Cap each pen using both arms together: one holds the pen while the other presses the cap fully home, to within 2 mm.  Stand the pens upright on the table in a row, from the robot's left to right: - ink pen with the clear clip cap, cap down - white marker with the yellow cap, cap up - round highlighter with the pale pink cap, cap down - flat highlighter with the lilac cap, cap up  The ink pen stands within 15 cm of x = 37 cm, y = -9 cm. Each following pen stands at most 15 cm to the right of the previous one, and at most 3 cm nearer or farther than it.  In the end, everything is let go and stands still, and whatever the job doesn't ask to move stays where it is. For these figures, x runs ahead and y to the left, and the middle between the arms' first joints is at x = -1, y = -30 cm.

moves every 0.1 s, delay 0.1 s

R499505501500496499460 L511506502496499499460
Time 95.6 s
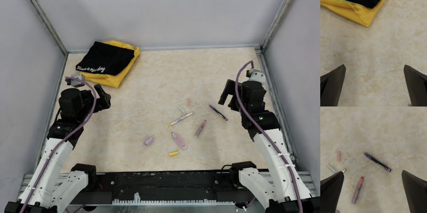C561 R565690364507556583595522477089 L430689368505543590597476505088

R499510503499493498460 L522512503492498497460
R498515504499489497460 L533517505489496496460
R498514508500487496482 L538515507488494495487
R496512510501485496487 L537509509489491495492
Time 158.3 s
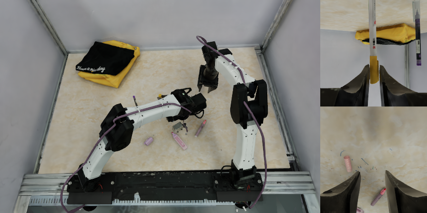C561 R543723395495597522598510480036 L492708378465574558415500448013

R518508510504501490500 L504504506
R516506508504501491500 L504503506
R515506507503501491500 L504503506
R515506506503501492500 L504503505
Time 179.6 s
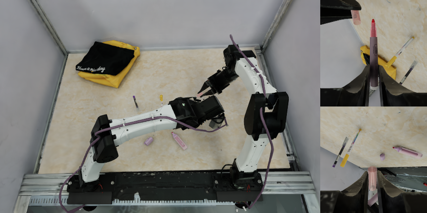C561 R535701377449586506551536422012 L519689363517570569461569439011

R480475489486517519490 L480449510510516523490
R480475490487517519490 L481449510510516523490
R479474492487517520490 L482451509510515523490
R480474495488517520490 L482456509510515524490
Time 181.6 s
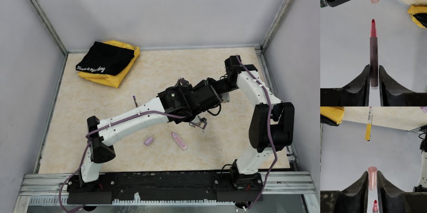C561 R524691375423563508501515401012 L513663369510560579411541480011

R495489496500499503490 L502504500
R497494498 L503506500
L503506500
L503506500
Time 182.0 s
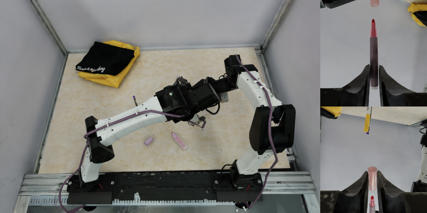C561 R522688373420560508501515401012 L512661369509560580411541480011

L503506500
L503506500
L503506500
L503506500
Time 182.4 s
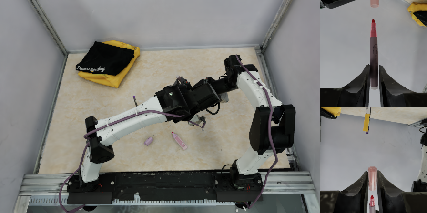C561 R522688373420560508501514401012 L512661369509560580411541480011

L502506500
R501502501 L502506500
R501502501 L502505500
R501502501 L502505500
R501502501 L502505500
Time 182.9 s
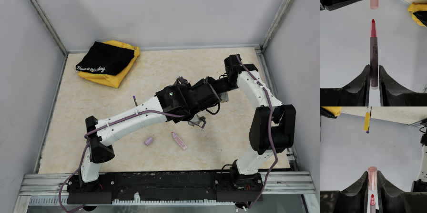C561 R522687373420560508501515401012 L513662369509560580411541479011

R501503500 L501503500
R501503500
R501503500
R501503501
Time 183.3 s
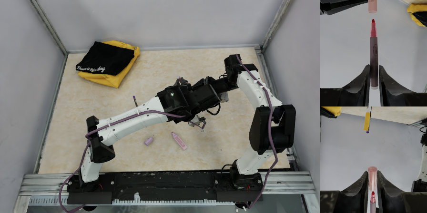C561 R522687373420560508501515401012 L513663369509560579411540479011

R501503500
R500501500
R499499499499500500490
R499497498
R498495498
R497493498
R497492499
R497493499
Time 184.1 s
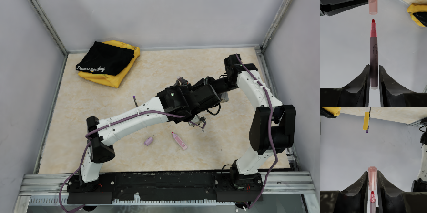C561 R522687373420560507502514401012 L513663369509560579411540479011

R498495499
R498496499
R499496499
R499496499
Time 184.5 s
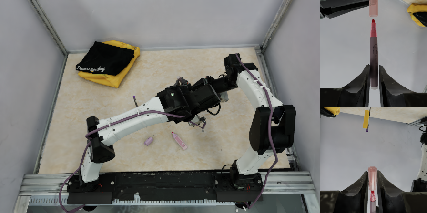C561 R522686373420560507502514401012 L513663369509560579411540479011

R499496499
R499497500
R500497500
R500497500
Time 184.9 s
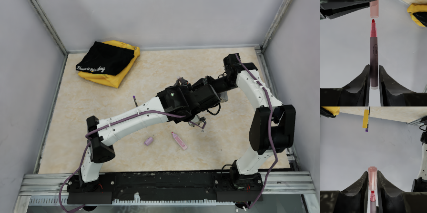C561 R521686373420560507502513401012 L513663369509560579411540479011

R501497500
R501498499
hold
hold
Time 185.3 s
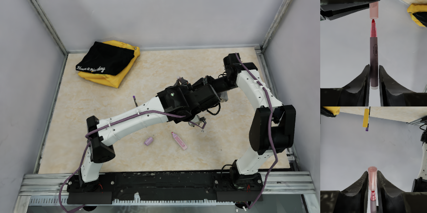C561 R521685373420560507501514401012 L513663369509560579411540479011

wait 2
R500502500
R500502500
R500500500
R499499500500500501490
R499497499
R498496499
R497493499
R496491499
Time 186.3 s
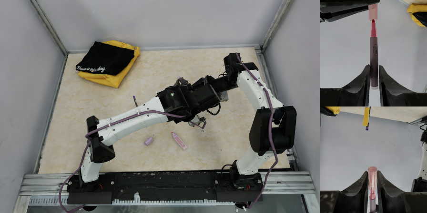C561 R521685373420560508501514401012 L513663369509560579411540479011

R495489498
R494487498
R494486497 L500500500
R493484497
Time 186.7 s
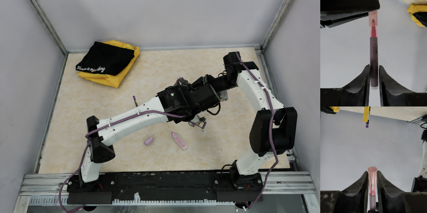C561 R520682372420559508501515401012 L513663369509560579411540479011

R494485497500500502490 L502503499499500501490
R494486497500499503490 L503507499498501501490
R494485497501499505490 L504510498497501502490
R493482496502498506490 L505513498496502502490
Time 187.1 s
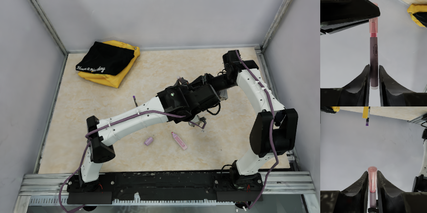C561 R520681372421560508501514401012 L513663369509560579411541479011

R493482497502498506490 L505513498496502502490
R493482497503498506490 L505513498496502502490
R493482497503497506490 L504513498496501502490
R493483497503497506490 L504512498496501502490
R493483497503497506490 L504512498496501502490
R493483497503497506490 L504512499496501502490
R493483497503498506490 L504512499496501502490
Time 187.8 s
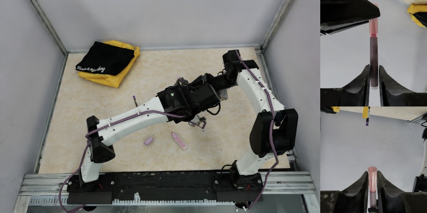C561 R520680372421561508501513401012 L513663369509560579411541479011

R493484497503498506490 L504512499496501502490
R494486497502498506490 L505513498496501502490
R495487498502498506490 L505513498497501502490
R496490498502498505490 L504512499497501502490
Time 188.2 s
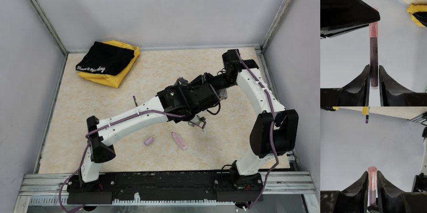C561 R519679372420560508501514401012 L513663369509561579411540479011

R496490499502498505490 L504513499497501501490
R496490499502498505490 L504512500497501501490
R497490499502498505490 L504512499497501501490
R498493499501499504490 L503509499498501501490
R498496500501499503490 L502506500499500501490
R499498500500500502490 L501505500
R500500500 L500503500500500500490
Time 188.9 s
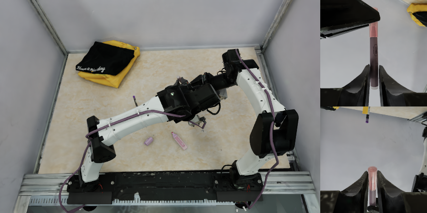C561 R519679372420559508501515401012 L513662369509560579411540479011

R501503500499501499490 L500501501501499500490
R502504500 L500501501
R502505500 L500500501
R502506500 L499500501
